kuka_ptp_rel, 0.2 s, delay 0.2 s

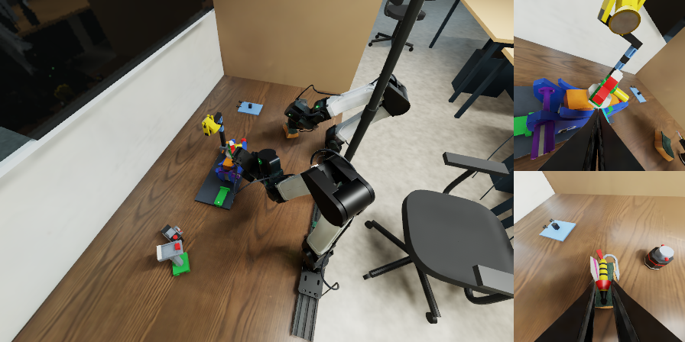R joints 3 54 19 -24 46 58, 206 -362 92, 39 -71 -59, -91 -41 -11, 21. L joints -39 90 30 44 -7 -33, 345 -4 148, 82 -51 -27, -34 -80 49, 0. Camera 117 508 782, 19 -59 -79, -95 -31 0

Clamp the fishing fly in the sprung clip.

R: PTP_REL {A1 -1.48, A2 -3.07, A3 1.50, A4 -1.48, A5 -8.32, A6 -1.27}
R: GRIP(18.1)
L: PTP_REL {A1 -0.20, A2 0.22, A3 0.13, A4 0.15, A5 -0.16, A6 -0.05}
